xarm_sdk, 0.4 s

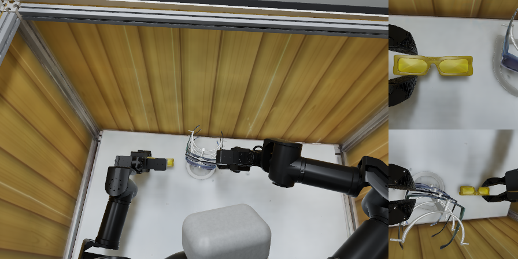R 447 -42 200, 29 48 -83, 95 -3 32, 14. L 493 248 46, 37 -17 -91, -92 4 -38, 34. Camera 41 60 1270, 45 -1 -89, 2 -100 1
right.set_servo_cartesian([447.4, -41.9, 199.8, 158.9, -27.4, 98.2])
right.set_gripper_position(127)
left.set_servo_cartesian([493.4, 248.3, 45.6, -157.5, -8.0, -95.9])
left.set_gripper_position(313)

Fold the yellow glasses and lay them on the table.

right.set_servo_cartesian([452.1, -35.8, 186.3, 159.1, -27.4, 98.0])
right.set_gripper_position(136)
left.set_servo_cartesian([496.5, 247.5, 33.8, -158.0, -8.0, -95.3])
left.set_gripper_position(215)
